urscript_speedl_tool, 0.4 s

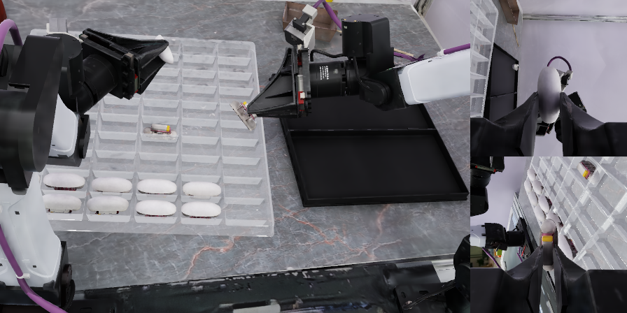R 124 582 586, -95 30 4, 30 88 38, 13. L -38 532 630, 48 3 88, 0 -100 3, 22. Camera 713, 12 77 63, 99 -16 0

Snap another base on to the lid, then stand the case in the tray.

speedl(in_tool([0.002, -0.011, -0.050, 0.11, 0.40, 0.56]), a=5) # right
rq_move(255) # right
speedl(in_tool([-0.127, 0.003, 0.024, 0.00, -0.32, 0.01]), a=5) # left
rq_move(255) # left
